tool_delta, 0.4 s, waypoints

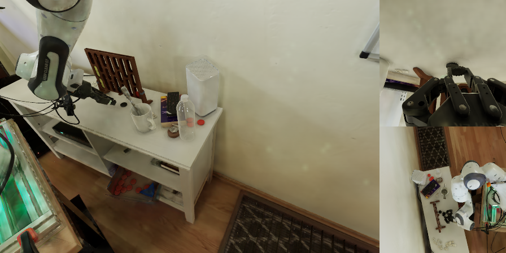R -384 528 726, 57 74 36, -60 8 79, 31. Camera 570, -3 70 72, 100 4 0

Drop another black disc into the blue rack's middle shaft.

R441490427490505442469
